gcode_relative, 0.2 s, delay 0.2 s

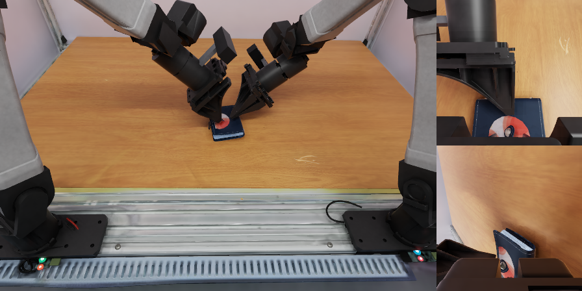R 289 -31 35, -8 78 -62, 5 -62 -78, 0. L 286 15 40, 7 -71 -71, -100 -9 -1, 34. Camera -196 31 425, 70 -3 -71, -3 -100 2

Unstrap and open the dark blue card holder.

T1 G91 G1 X0.7 Y1.3 Z-4.5
T2 G91 G1 X-0.3 Y0.0 Z-0.4 A0.2 B0.1 C0.0 S35.5
